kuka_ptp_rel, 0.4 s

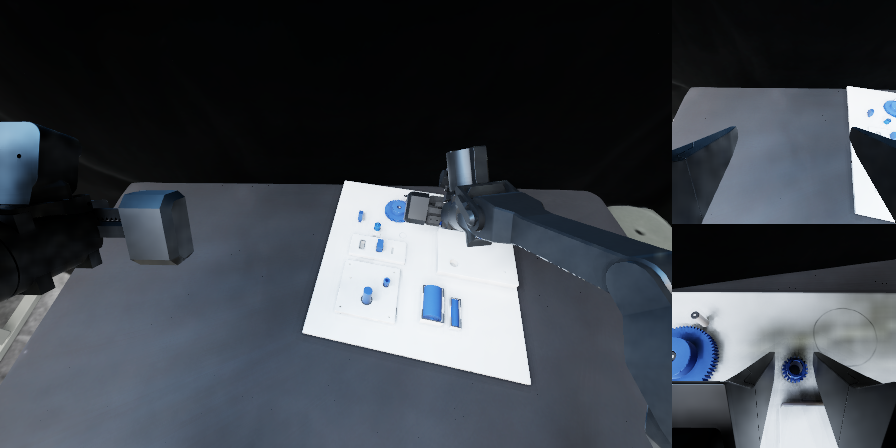R joints 8 124 86 -15 12 15, 540 -211 40, 62 -13 -77, -20 -98 0, 29. L joints -1 69 75 -43 0 0, 354 241 294, 80 -3 -60, -3 -100 1, 86. Camera 157 14 537, 58 2 -81, 1 -100 -2

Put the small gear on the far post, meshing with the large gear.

R: PTP_REL {A1 0.13, A2 0.41, A3 -0.71, A4 1.12, A5 0.08, A6 0.11}
